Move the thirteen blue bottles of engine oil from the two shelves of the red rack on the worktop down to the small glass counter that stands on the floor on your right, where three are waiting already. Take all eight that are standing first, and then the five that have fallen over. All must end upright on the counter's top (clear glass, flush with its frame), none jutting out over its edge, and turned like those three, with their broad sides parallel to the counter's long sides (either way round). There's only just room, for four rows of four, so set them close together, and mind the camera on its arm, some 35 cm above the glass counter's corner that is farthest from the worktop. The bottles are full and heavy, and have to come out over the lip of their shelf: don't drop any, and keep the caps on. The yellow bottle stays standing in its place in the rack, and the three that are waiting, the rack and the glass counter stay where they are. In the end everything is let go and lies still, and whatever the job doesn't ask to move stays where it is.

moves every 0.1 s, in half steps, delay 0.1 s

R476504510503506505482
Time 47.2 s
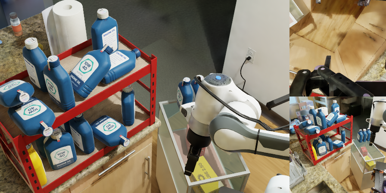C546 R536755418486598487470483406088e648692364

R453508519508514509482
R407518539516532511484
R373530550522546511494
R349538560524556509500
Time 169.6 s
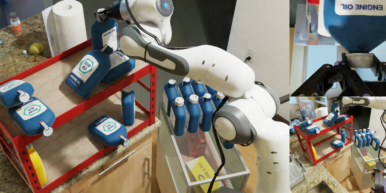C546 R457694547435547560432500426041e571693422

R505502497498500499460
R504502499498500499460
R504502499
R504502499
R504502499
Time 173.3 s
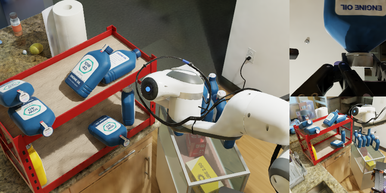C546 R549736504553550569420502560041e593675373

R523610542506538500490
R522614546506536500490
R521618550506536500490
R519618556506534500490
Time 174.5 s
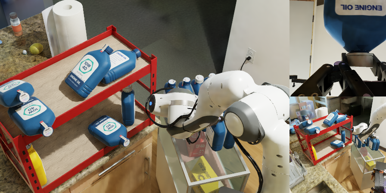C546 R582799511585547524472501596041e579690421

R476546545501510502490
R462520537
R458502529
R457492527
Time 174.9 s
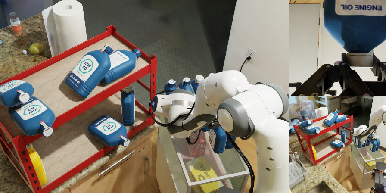C546 R586808515587546518479500598041e577696428

R458488523
R458488521
R460490522
R465492519
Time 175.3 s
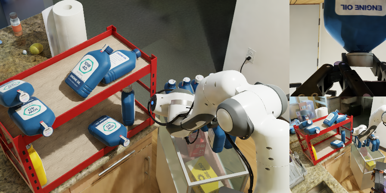C546 R584807516586547518480499598041e576697429

R476496516
R490498512
R500500506
R506500502
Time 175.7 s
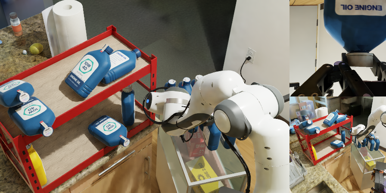C546 R579806518586547519478499598041e575698429

R504500499
hold
hold
hold
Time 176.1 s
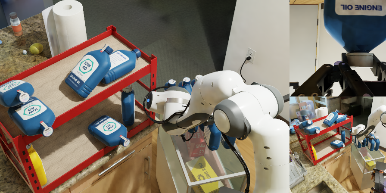C546 R580806518586547519478500598041e575698430

R505506504499496504490
R511510512498494506490
R513512512498492506490
R514516515498492506490
R514520515499492504490
R515522513501492504490
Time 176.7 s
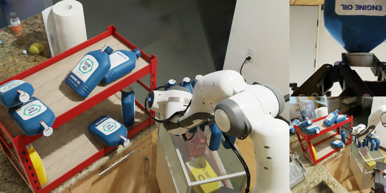C546 R581807519586548519478502598041e575698430

R513522512501492504490
R509522511501492502490
R507522511503494503490
R503518509503494503490
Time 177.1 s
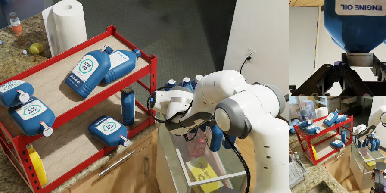C546 R583809519585549518478502597041e576699431

R503516511503494503490
R503512511503494503490
R503508511503494503490
R503508511505494504490
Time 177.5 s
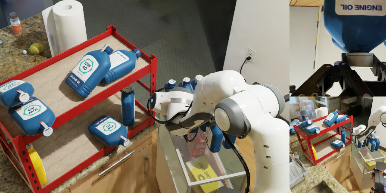C546 R583810519585549518478503597041e576699431

R503508511505494504490
R502506507504494501490
R504504501
hold
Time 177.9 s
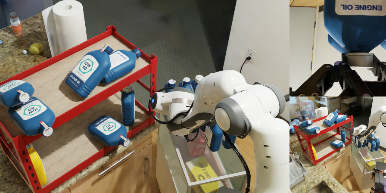C546 R583811521584549521475502597041e576699431

R499502496
R499502496
R499502496
R499502498
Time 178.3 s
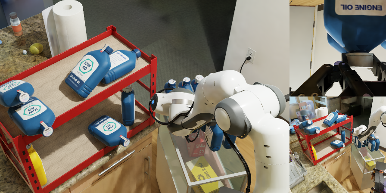C546 R583811521584549522475501597041e576699431

R499502498
hold
hold
hold
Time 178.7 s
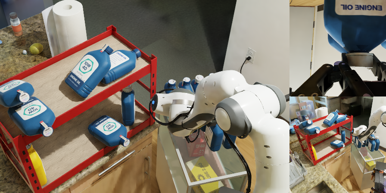C546 R583811521584549522475501597041e576699431

hold
R498502499499500502526
R498502499499500502526
R498502499499500502526
R498504499499500502519
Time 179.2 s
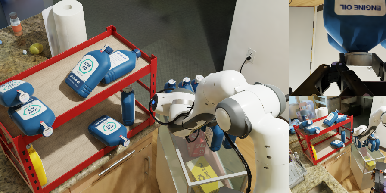C546 R583810521584549522474500597053e576699431

R499510498498500501510
R499512496
R501510496
R501508498
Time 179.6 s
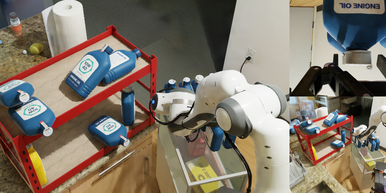C546 R583810521584549522474500597067e577698430

R500506500
R500506500
R500506500
R500504500
R500482500
R498460499
R475436495499498498500
R452416486501494496500
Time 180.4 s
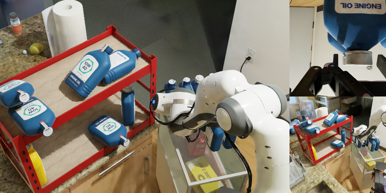C546 R583810521584550523474500597067e577698430

R407410470502484494500
R369412455502476492500
R348416443501470490500
R344420435501466488500
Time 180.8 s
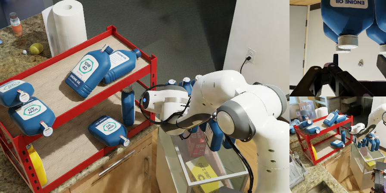C546 R569800519581549531465499594067e575694425

R350420437503466488500
R356420443503466488500
R358418452506464487500
R356418459508462486500e463488449
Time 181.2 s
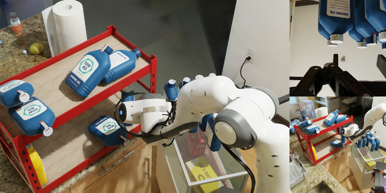C546 R544792510575548545449499586067e569692417

R350420470511462484500e456498458
R344420479513462483500
R340426498519462478500
R337432514522460475500
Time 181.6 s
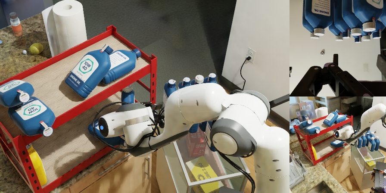C546 R520782504566542563432498573067e564691412

R336450541529460473500
R334464559534462470500
R340470567533466472500
R346474569530470476500
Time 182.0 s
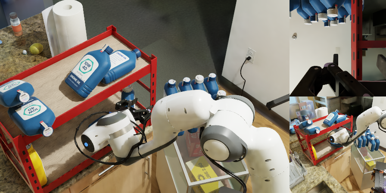C546 R496774508552526581416498554067e556696411

R375474555522478483500
R402474542518486489500e443558502
R438476526512492493500e459538496
R460480515508496494500
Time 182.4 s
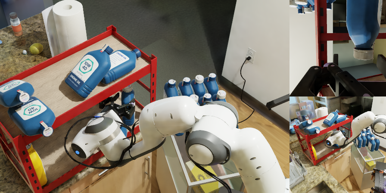C546 R480773516543515589410500543067e548704414

R472484509506498495500
R479488508505498497500
R483490508
R484490506
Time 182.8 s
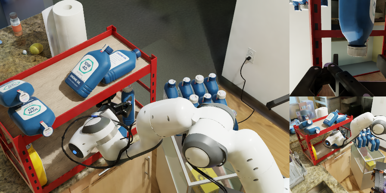C546 R478771517542513590410500543067e546706413

R486494504
R489496501
R496498501
hold
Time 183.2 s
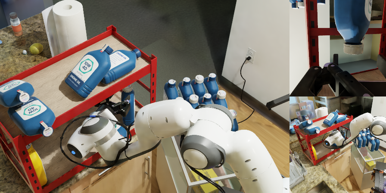C546 R476771517541511590409500542067e544707413

hold
R504498499
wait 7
R510500515
R519502535
R527504556500502500500
R531510572
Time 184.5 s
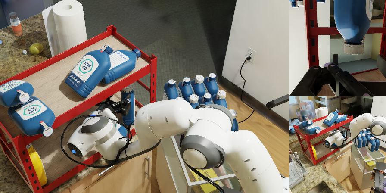C546 R477770519542510590410500543067e545708414

R525514572
R518516566
R508516550
R500514535
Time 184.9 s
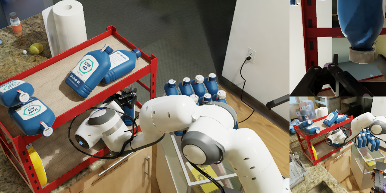C546 R483771529544509589410500544067e546708417

R493512523
R489510516
R488508511
R488508511
